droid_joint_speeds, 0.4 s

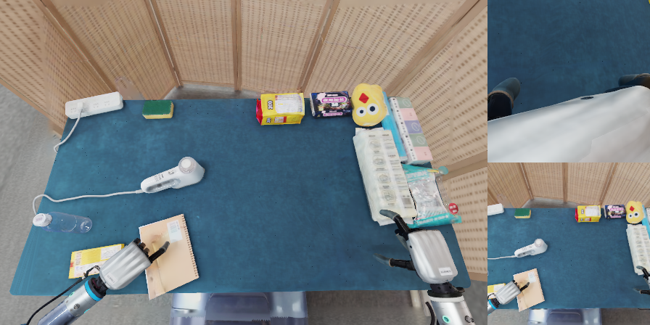R joints 5 -72 0 -80 -93 88 6, 305 -380 151, 40 51 -76, 91 -12 40, 102, tips 13 60 148, 11 155 151, -5 80 82, -21 79 76, -36 78 70. L joints -18 -91 16 -55 113 90 22, 240 258 35, 22 -26 -94, 61 -71 34, 94, tips -8 66 145, -2 153 153, 12 74 84, 26 81 77, 40 82 66. Camera 269 -17 749, 36 1 -93, 2 -100 0

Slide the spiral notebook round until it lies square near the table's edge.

[0.00, 0.00, 0.00, 0.00, 0.00, 0.00, 0.00, 0.01, 0.000, 0.000, 0.000, 0.000, 0.000, 0.000, 0.000, 0.000, 0.000, 0.000, 0.000, 0.000, 0.000, 0.000, 0.000, -0.08, -0.04, -0.02, -0.58, -0.01, -0.29, 0.56, 0.01, 0.000, 0.000, 0.000, 0.000, 0.000, 0.000, 0.000, 0.000, 0.000, 0.000, 0.000, 0.000, 0.000, 0.000, 0.000]
